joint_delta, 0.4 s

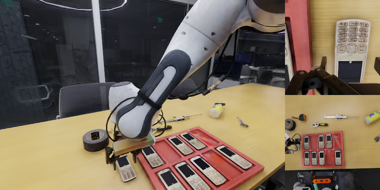R joints 21 34 12 -114 -16 148 43, 507 332 19, -1 0 -100, 0 100 0, 79. Camera 67 458 473, 86 -40 -31, -42 -91 0

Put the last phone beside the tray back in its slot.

R500500501500500500500464
